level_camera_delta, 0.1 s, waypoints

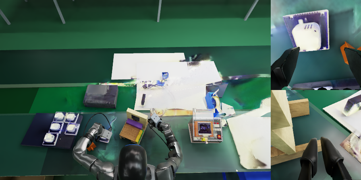R 90 1096 484, -67 51 55, 63 0 77, 7. L -255 1105 370, -3 100 0, -34 -1 -94, 72. Camera 1178, -1 82 57, 100 1 0

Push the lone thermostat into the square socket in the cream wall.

R499500500501500501501 L507498510500496498501
